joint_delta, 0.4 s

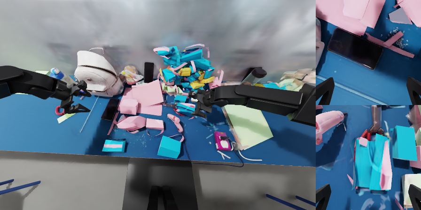R joints -55 51 90 -99 -46 17 41, 495 -181 116, 22 35 -91, 96 -25 14, 99. L joints 64 -72 -90 85 50 -51 -25, 475 376 176, 12 -40 -91, -96 -29 0, 90. Torso joints 38. Base. Camera 218 26 602, 50 0 -87, 1 -100 0

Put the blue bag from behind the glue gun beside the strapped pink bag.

R502500501508503501495501 L500500500500500500500501
